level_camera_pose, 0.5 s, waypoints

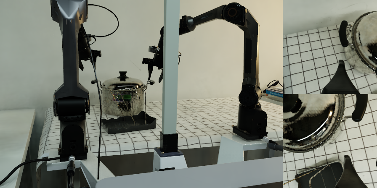R 60 145 1125, -23 89 39, 97 23 5, 40. L -234 97 1140, 9 74 66, 99 -10 -3, 49. Camera 326, 0 19 98, 100 -1 0
R515536531477589539597523505040 L442524535509574566599490497049

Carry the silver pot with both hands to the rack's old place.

R519532546469587539593536492041 L441534548516577561599486492042
